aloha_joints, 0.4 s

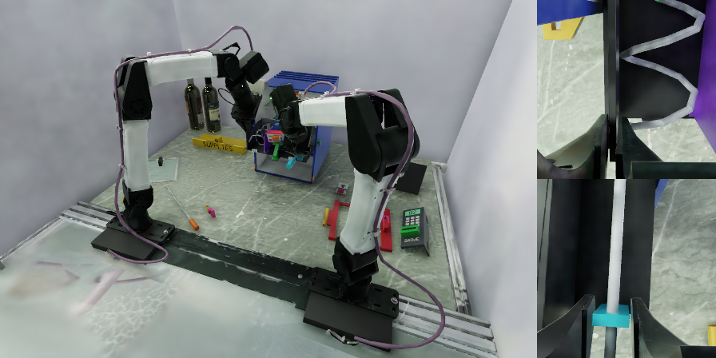R joints 46 89 69 -29 34 33, 328 -80 176, 78 0 -63, -1 -100 0, 18. L joints -35 102 100 -60 -17 -27, 354 103 210, 53 -3 -85, -6 -100 0, 4. Camera -447 -266 627, 77 29 -58, 35 -94 0
[-0.618, 1.780, 1.738, -1.045, -0.289, -0.473, 0.05, 0.801, 1.555, 1.196, -0.499, 0.595, 0.574, 0.21]

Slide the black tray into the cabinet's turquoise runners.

[-0.592, 1.824, 1.783, -1.002, -0.287, -0.463, 0.00, 0.758, 1.608, 1.232, -0.422, 0.600, 0.513, 0.00]
